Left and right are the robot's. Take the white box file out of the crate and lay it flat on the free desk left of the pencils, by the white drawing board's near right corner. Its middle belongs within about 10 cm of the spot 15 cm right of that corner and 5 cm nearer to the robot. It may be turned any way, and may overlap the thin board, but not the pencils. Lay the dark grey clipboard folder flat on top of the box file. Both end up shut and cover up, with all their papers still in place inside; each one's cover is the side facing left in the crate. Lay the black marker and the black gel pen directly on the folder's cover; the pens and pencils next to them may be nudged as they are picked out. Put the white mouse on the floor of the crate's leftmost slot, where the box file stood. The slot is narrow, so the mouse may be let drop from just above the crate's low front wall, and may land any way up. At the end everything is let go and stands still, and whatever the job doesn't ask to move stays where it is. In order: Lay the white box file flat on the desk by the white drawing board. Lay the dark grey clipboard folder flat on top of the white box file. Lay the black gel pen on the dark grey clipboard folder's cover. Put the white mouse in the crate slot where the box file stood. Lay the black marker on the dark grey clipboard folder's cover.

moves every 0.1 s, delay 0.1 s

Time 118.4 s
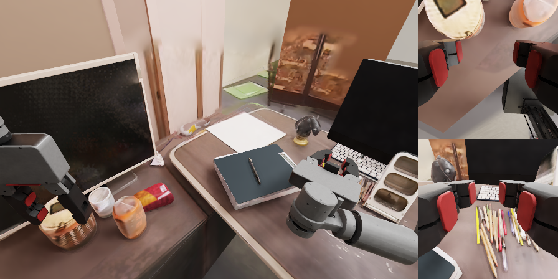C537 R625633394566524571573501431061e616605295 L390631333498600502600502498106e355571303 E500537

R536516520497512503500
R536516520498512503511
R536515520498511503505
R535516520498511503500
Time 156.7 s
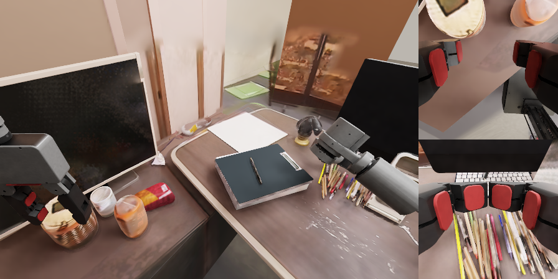C537 R648642403568555549559500419001e621592302 L390632333498600502600502498106e355571303 E500537

R467472483488500518500
R468475483487500518500
R471477483487501518500
R473478484487501519500
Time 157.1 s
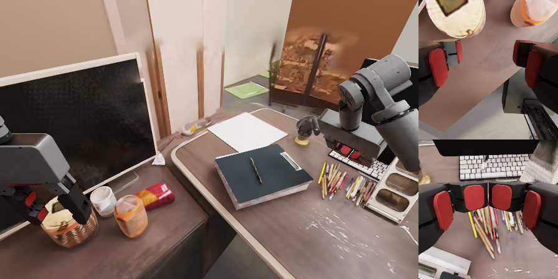C537 R636631396551578536558500419001e619575309 L390632333498600502600502498106e355571303 E500537

R475479485487502519500
R475479485488502519500
R475479485488502519500
R480478489489502517500
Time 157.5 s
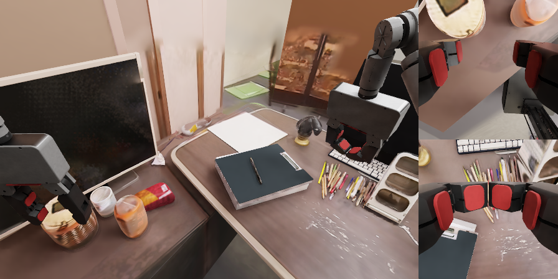C537 R625623388527595518555500417001e612553312 L390632333498600502600502498106e355570303 E500537

R486487494493500510500
R491495495496499504500e492468495
R497498498
hold
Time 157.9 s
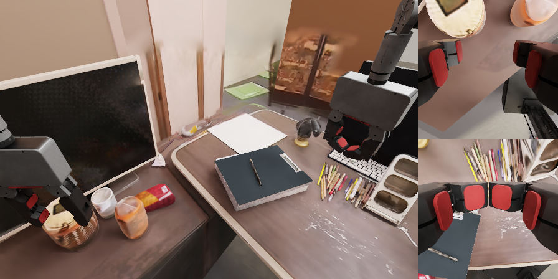C537 R620620386514598510555501416001e605533310 L390634333498600502600502498106e355572302 E500537

Re504502500 L500502500
Re504502500 L500502500
Re505502499
Re505501499
